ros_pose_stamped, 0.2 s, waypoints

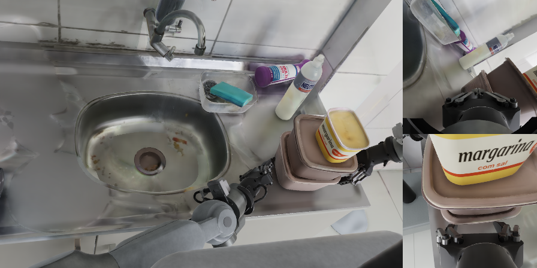R 410 -488 49, 16 47 -87, 97 -22 7, 80. L 440 -313 64, 65 -75 -12, -28 -38 88, 0. Camera -2 202 849, 52 -33 -79, -18 -95 27
right_pose: {position: {x: 0.4096, y: -0.4879, z: 0.0494}, orientation: {x: -0.749, y: -0.612, z: -0.217, w: 0.133}}
right_gripper: {position: 0.0800}
left_pose: {position: {x: 0.4395, y: -0.3132, z: 0.0637}, orientation: {x: 0.745, y: 0.085, z: 0.371, w: 0.549}}
left_gripper: {position: 0.0000}

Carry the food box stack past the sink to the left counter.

right_pose: {position: {x: 0.4160, y: -0.4944, z: 0.0545}, orientation: {x: -0.746, y: -0.622, z: -0.204, w: 0.123}}
right_gripper: {position: 0.0802}
left_pose: {position: {x: 0.4381, y: -0.3255, z: 0.0562}, orientation: {x: 0.743, y: 0.101, z: 0.382, w: 0.541}}
